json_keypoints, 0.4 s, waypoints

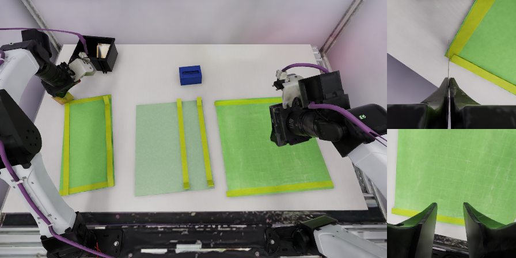R 260 -232 170, 50 14 -86, 27 -96 0, 35. L 468 456 72, 30 5 -95, -78 -57 -28, 1. Camera 3 8 709, 45 -1 -89, -1 -100 1
{"right": {"points": [200.5, -248.1, 272.3, 252.7, -205.1, 169.5, 267.7, -258.3, 169.7]}, "left": {"points": [431.1, 450.0, 186.6, 459.5, 449.9, 69.6, 475.5, 461.5, 75.3]}}

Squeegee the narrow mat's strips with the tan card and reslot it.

{"right": {"points": [200.4, -248.0, 272.2, 252.3, -204.3, 169.3, 267.7, -258.5, 169.5]}, "left": {"points": [434.3, 448.5, 217.7, 456.9, 445.7, 99.5, 472.7, 457.0, 103.9]}}
